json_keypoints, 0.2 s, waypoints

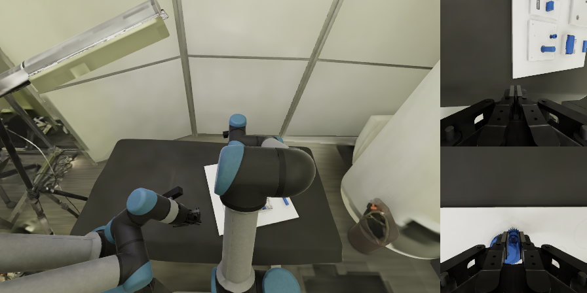R 598 -150 63, 0 0 -100, 21 -98 0, 14. L 232 18 153, 12 -52 -85, 19 -83 53, 1. Camera -89 -55 959, 66 -2 -75, -1 -100 2
{"right": {"points": [598.4, -150.3, 182.5, 594.5, -133.4, 62.6, 601.7, -166.5, 62.5]}, "left": {"points": [217.2, 80.0, 254.6, 233.9, 9.2, 158.6, 229.9, 26.6, 147.4]}}

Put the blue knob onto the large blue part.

{"right": {"points": [599.1, -148.1, 181.9, 596.9, -137.8, 61.9, 601.2, -157.7, 61.9]}, "left": {"points": [217.3, 80.1, 254.4, 233.8, 9.8, 158.1, 230.0, 26.3, 147.5]}}
